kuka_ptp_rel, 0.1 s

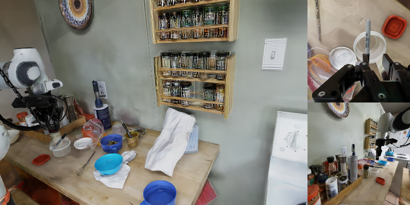R joints 22 -17 14 -156 5 144 1, 339 238 165, 7 4 -100, -51 86 0, 32. Camera -64 -601 547, 77 53 -36, 54 -84 -8

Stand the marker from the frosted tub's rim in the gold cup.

PTP_REL {A1 0.02, A2 -0.08, A3 -0.07, A4 -0.05, A5 0.00, A6 -0.04, A7 -0.05}
GRIP(32.0)
